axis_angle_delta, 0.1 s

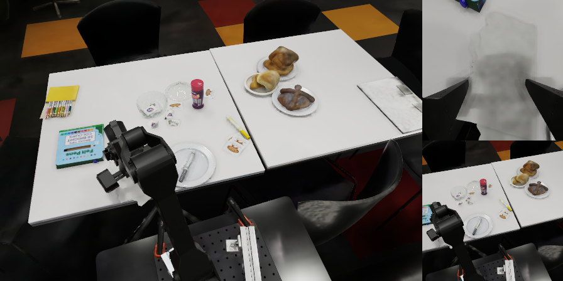R 390 186 29, 32 20 -93, 54 -84 0, 86. Camera -200 0 851, 64 -9 -76, -14 -99 0

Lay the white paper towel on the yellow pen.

position: 0.3 0.1 -1.5; rotation: -0.27 0.15 0.95 0.5
